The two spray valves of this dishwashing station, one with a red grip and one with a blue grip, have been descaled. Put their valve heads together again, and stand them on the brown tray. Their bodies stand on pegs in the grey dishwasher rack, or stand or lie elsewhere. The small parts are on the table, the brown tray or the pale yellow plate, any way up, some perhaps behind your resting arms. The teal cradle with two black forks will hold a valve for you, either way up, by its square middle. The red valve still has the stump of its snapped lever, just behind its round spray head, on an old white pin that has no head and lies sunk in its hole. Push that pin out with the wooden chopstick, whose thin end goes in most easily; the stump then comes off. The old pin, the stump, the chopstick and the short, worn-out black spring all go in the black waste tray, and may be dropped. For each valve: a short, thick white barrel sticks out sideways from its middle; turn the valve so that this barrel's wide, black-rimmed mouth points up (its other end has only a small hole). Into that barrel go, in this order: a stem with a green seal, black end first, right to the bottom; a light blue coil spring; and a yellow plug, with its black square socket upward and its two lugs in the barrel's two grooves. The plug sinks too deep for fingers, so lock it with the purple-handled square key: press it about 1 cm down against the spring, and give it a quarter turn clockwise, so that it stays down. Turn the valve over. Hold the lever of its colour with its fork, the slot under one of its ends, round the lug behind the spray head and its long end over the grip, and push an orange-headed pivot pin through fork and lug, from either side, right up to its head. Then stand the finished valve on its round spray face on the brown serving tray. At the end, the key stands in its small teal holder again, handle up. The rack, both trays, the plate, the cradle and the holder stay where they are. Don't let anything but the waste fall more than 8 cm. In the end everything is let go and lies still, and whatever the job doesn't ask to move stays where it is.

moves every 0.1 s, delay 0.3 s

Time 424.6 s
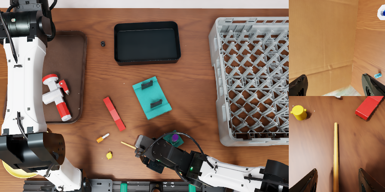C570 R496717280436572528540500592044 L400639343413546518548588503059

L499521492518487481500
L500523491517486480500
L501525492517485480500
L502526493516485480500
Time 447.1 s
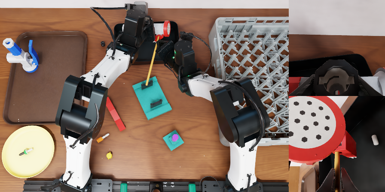C570 R512703381455537581549586488006 L502689394531550581594473481037

R496498480
R496497481
R496497480
R496497480
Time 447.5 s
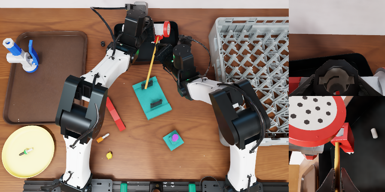C570 R511703378455537581550586489006 L502689394531550581594473481037

R496493483
R498486489
R499483493503501503495
R500482494503501503495
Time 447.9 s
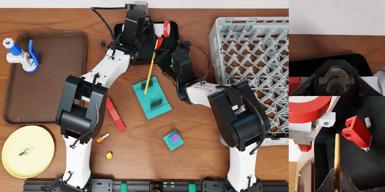C570 R510706373454540579552585487006 L502689394531550581594473481037

R500484493502501502495
R500485493502501502495
R499486496502501502495
R499492497
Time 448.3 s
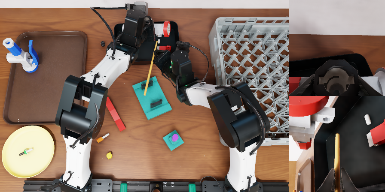C570 R510706372454540579551585487006 L502689394531550581594473481037

R500499498
hold
hold
hold
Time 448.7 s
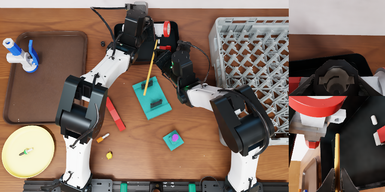C570 R509702371454538580550586488006 L502689394531550581594473481037

hold
L491488499500499499490
L482475499500497498490
L481469498501496498490
R499502506498504499495 L469469497500494499490
R499504512497507499495 L459477495498492500490
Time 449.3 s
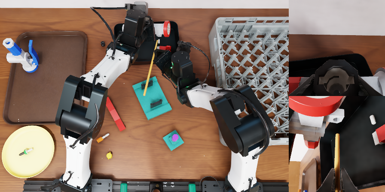C570 R510702371454538581550586488006 L502688393531550581594473481037

R499503515497508499495 L460488494496493501490
R500500521497511499495 L458492494496492501490
R503507522494514498495 L458495493495492501490
R504510522494515498495 L461497492495493501490
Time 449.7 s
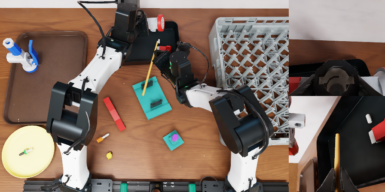C570 R509702372458539582550585485006 L493677393526549583595472487037

R506514522494517497495 L457497493495492501490
R507517523493519496495 L455498494496492502490
R507517521494517496495 L459501495496493502490
R507514522496518496495 L458502496496493502490
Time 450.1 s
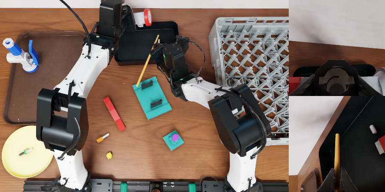C570 R509700378469544584549583474006 L481672392520550584596472494037

R509515523496519495495 L456503496495493502490
R508515521496518495495 L460503496496493501490
R509515520497518495495 L459504496497493501490
R510514519498518495495 L462505495497494501490
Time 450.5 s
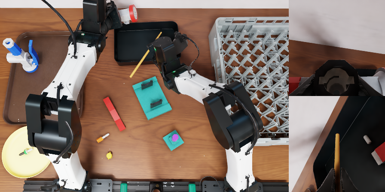C570 R510701382483549585548580463006 L469670392513552585596472502037

R509513517498517495495 L464509494497494501490
R508514513498513496495 L472512493496496501490
R509513515499515495495 L484514492496498501490
R509514518499517493495 L493515492496500501490
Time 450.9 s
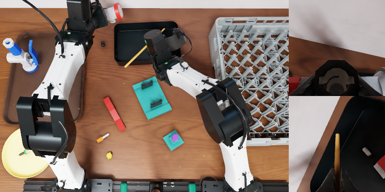C570 R512702388500552585545577454006 L457669392506552585596472510037

R508515517499516493495 L497515492495501501490
R508518513500513494495 L497516492495501501490
R508519510500511495495 L497515493496501501490
R507521509499510495495 L497515493496501502490
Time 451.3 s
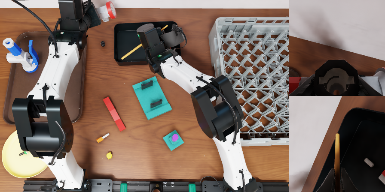C570 R513702393516552584541574446006 L452668392503552585595472513037

R506522509499509495495 L497514494496500502490
R504523509499508495495 L497509496497500501490
R505524508499507495495 L497505498
R504522506498506496495 L498503499
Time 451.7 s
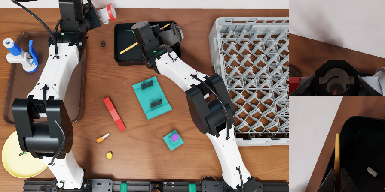C570 R515702395524551583539573444006 L452670391504554584595473513037

R504520503498504497495 L499502499
R503517502498503498495 L501502499
R502516501498502498495
R502517502498502497495
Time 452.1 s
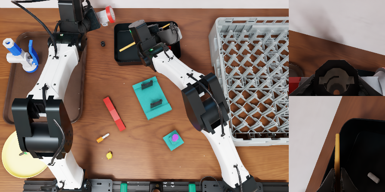C570 R515704397529550582538573442006 L451672391503555583595474514037

R502517502498502497495
R502516500498501498495
R502511499
R501504500
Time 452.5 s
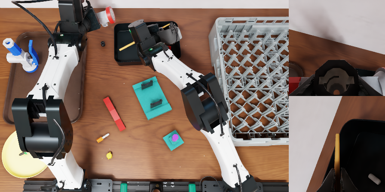C570 R516706398531549581537572442006 L451672391503556583595474514037

hold
hold
hold
hold
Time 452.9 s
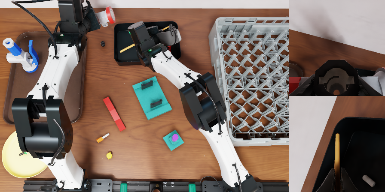C570 R516708397532550580537571441006 L451672391503556583595474514037

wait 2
R500501500500500500520 L500491488500502501490
R500501500500500500520 L500483476501504501490
R500501500500500500513 L503476468502507501490
L504471466504509502490
L505475465503510502490
L504487475501508502490
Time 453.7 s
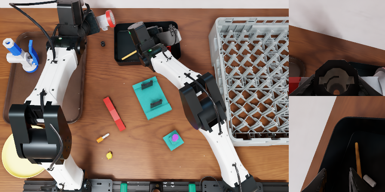C570 R516708397532550580538571441024 L452670385505557582596474512037

R499498496 L507493476501509502490
R499495493 L509495472501511502490
R498493489 L511494466500513503490
R497490490 L509491475501511502490
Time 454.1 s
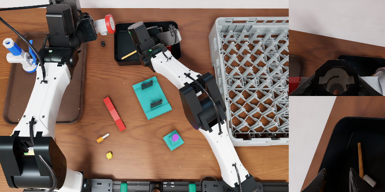C570 R516708397532550580538571441024 L454660374511553584597475503037

R495474494 L513490476503513502490
R494459498504500502500 L517495473502515502490
R493448500506500503500 L521499467501517503490
R492444504508500505500 L517499476501514503490
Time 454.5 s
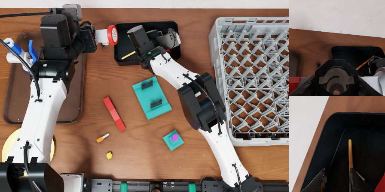C570 R516712395533552579539569439024 L457656363519552583597477492037

R500440512507501504500 L520498476502516503490
R510441519504502503500 L524502473502518503490
R515443523504503502500 L526505469501519503490
R524449517503503502500 L529505470502520503490
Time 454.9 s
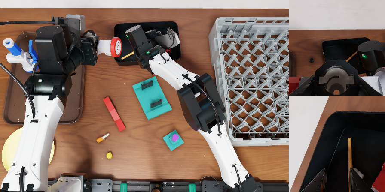C570 R515709394533553578540567437024 L462652352530550582595480478037

R530460507501503500500 L532506473503521503490
R530466498498503499500 L532509474502521503490
R529455490 L533514476501522503490
R529443484503502501500 L534516478502522503490
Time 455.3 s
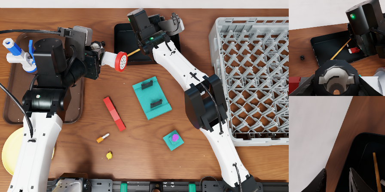C570 R520696400536552578537569437024 L468652341541548577591484461037

R528437482504502502500 L533517481502521503490
R528442477505501502500 L534521484502522502490
R529455470503501501500 L535522487502522502490
R528464468 L535524488501521502490
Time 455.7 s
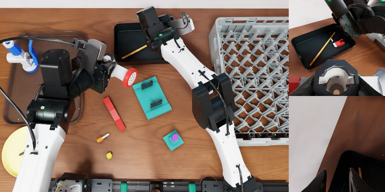C570 R528692397540554574536565434024 L476655334553548570583487446037

R520469479 L536529490501522501490
R512473489 L537534494500522501490
R507478495 L536539494498521502490
R506481496 L536540497499520502490
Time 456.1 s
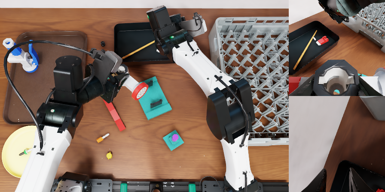C570 R535683388541553574535566434024 L486660329564547560571492430037

R505480496 L535540501501520501490
R504480498 L535541503501519501490
R502485499 L527536500499515501490
R501495499 L521534502499512501490
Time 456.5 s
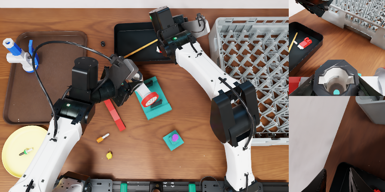C570 R537681387541553574535566434024 L496669328574547548557495418037

L517530506500509501490
R499503500 L515531508500508501490
L513530506499507501490
L511526504498506501490
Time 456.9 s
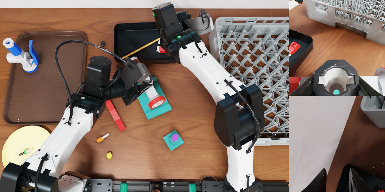C570 R538676386540551576535568436024 L503678330579547540546499411037

L509524501497505501490
L507522500498504500490
L506520499498503500490
L505522498497503501490
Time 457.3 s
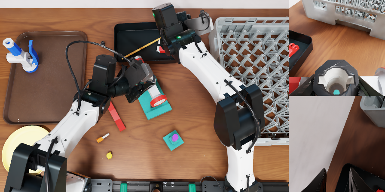C570 R538676386540552576535568435024 L505684333579548538543501410037

L505524498496503501490
L504524499497502501490
L504521499496502501490
L504518499496502501490
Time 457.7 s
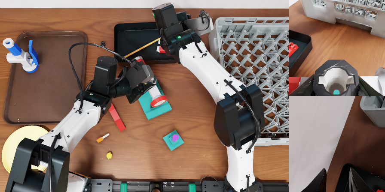C570 R538676386540552576535568435024 L506686333579547539543502410037

L504516499497502501490
L504515499497502501490
L504515499497502501490
L504515499497502501490
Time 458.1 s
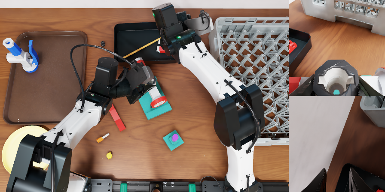C570 R538676386540552576535568435024 L506688333579547539543502410037

L503512499497502500490
L502505499
L502501499
L502499499
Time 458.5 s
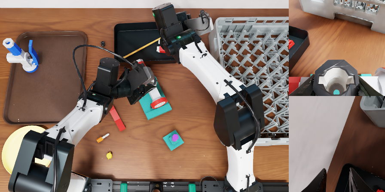C570 R538676386540552576535568435024 L506691333579549537542500409037

hold
hold
hold
hold
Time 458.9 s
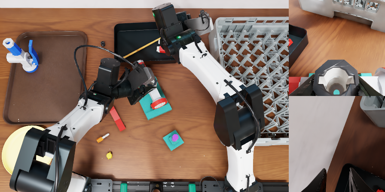C570 R538676386540552576535568435024 L507692333579549536542499409037

hold
hold
hold
L501502500
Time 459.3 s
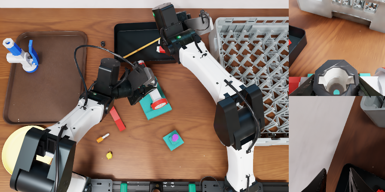C570 R537676386540552576535568436024 L507692333580549535541499409037

L502505499
L502507498
L500508497
L498508497
L498505498
L498505499
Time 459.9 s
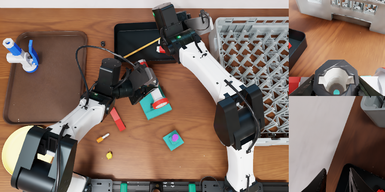C570 R537676386540552576535568436024 L508692333581547535540500408037

L498504499
L498504499
L498504499
L498503499
L499502500
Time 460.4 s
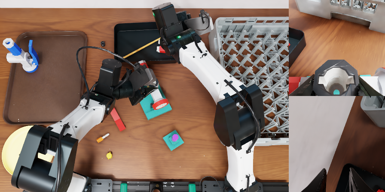C570 R537676386540552576535568436024 L508693333581548535540500408037

hold
hold
hold
L497500503
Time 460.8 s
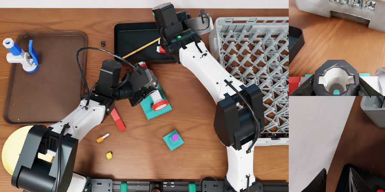C570 R537676386540552576535568436024 L508693332580548535540499408037

L495501504
L495500504
L497500503
L497498503
L497498503
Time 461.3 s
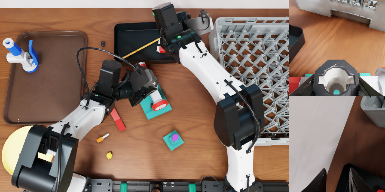C570 R537676386540552576535568436024 L508694332580549535541499409037

L497498503
L497498503
L498498502
L500497501
L501497501
L501497501
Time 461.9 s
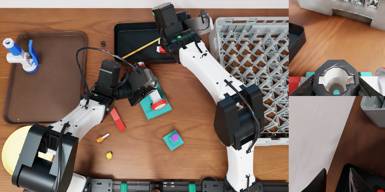C570 R537676386540552576535568436024 L507694333580549536542499409037

L501497501
L500497502
L500497502
L501497502
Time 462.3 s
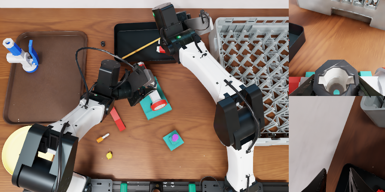C570 R537676387540552576535568436024 L507694333580549535541499409037

L501497502
L501497502
L501497502
L501498501
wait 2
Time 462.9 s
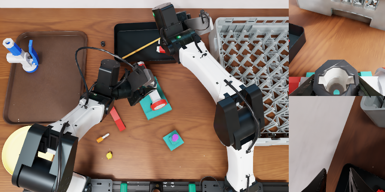C570 R537676387540552576535568436024 L507694333580549535540499409037

hold
L502500499
L504501498
L504504498
L503507499
L502510499
L502513497
L501514496
L501516495
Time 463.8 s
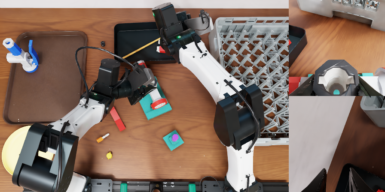C570 R537676387540552576535568436024 L507694334580548536540500409037

L500518493
L500519492497499501490
L499521491497499502490
L499524489496499502490
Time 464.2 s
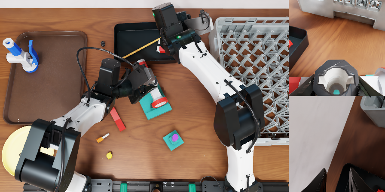C570 R537676387540552576535568436024 L507695335581547536540502409037

L498526490496499502490
L496526490495498503490
L500500500500500500490
L500500500
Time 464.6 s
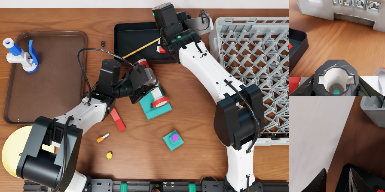C570 R537676387540552576535568436024 L509695335582544536539502408037

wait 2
L501496499
L501492499
L500487500
L501480502
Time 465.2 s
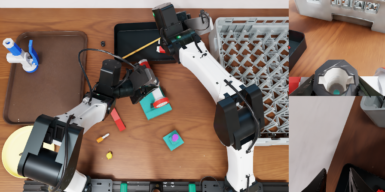C570 R537676387540552576535568436024 L509696335583544535538501408037

L501480502504500499490
L501483503504500499490
L501488501503500499490
L501490499
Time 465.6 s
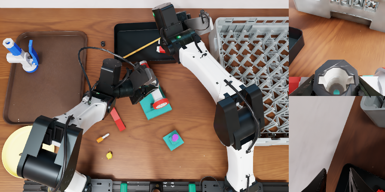C570 R537676387540552576535568436024 L509695335582546534538499408037

L501490499503500499490
L501490499503500499490
L500492499
L500495500
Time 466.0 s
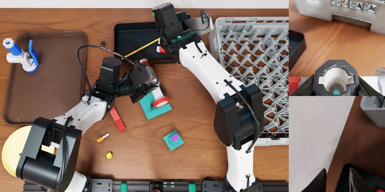C570 R537676387540552576535568436024 L509693335583545534538500408037

hold
hold
hold
L498501497499499501490
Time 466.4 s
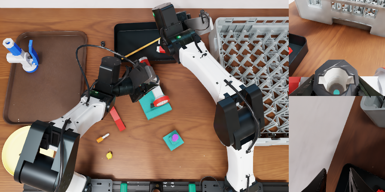C570 R537676387540552576535568436024 L509691335583544535538501408037

L496502495498498503490
L495503492496497504490
L495505492496496505490
L496506494497497504490
L497508495497498503490
L498510496497499502490
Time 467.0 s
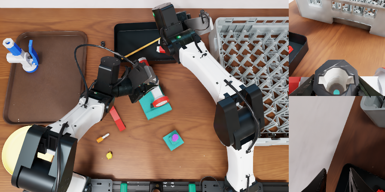C570 R537676387540552576535568436024 L508690334581546536540501408037

L498510496497499502490
L498510496497499502490
L499509496497499502490
L499509495497500501490
